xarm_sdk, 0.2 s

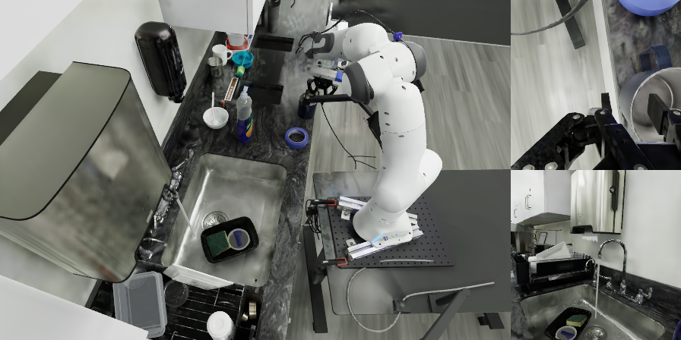R 152 -569 105, 10 27 -96, 93 -37 -1, 41. Camera 469 470 1081, -1 -56 -83, -100 2 0
arm.set_servo_cartesian([152.0, -569.1, 104.7, -179.7, -16.6, 68.2])
arm.set_gripper_position(393)

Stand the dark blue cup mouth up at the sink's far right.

arm.set_servo_cartesian([153.6, -573.9, 91.0, -179.9, -15.1, 67.3])
arm.set_gripper_position(404)
